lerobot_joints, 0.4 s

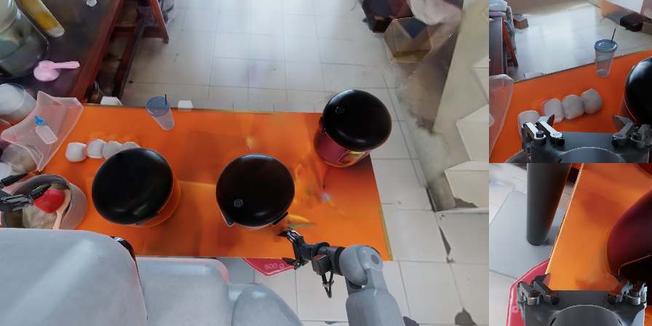R joints 29 -47 -87 127 1 35 -63, 133 -329 67, 13 52 -84, 92 26 30, 88. L joints 134 -48 -113 -122 -51 35 49, 298 459 267, 76 -29 -59, -37 -93 -2, 89. Camera 107 -175 931, 38 -1 -92, 3 -100 2
{"right_j1.pos": 29.0, "right_j2.pos": -47.3, "right_j3.pos": -87.2, "right_j4.pos": 126.7, "right_j5.pos": 0.6, "right_j6.pos": 34.7, "right_j7.pos": -62.9, "right_grip.pos": 99, "left_j1.pos": 134.2, "left_j2.pos": -48.0, "left_j3.pos": -113.5, "left_j4.pos": -122.2, "left_j5.pos": -51.2, "left_j6.pos": 34.8, "left_j7.pos": 48.9, "left_grip.pos": 100}

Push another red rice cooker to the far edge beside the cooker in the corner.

{"right_j1.pos": 30.6, "right_j2.pos": -60.9, "right_j3.pos": -111.8, "right_j4.pos": 128.1, "right_j5.pos": 0.8, "right_j6.pos": 32.1, "right_j7.pos": -43.1, "right_grip.pos": 100, "left_j1.pos": 134.2, "left_j2.pos": -48.0, "left_j3.pos": -113.5, "left_j4.pos": -122.2, "left_j5.pos": -51.2, "left_j6.pos": 34.8, "left_j7.pos": 48.9, "left_grip.pos": 100}
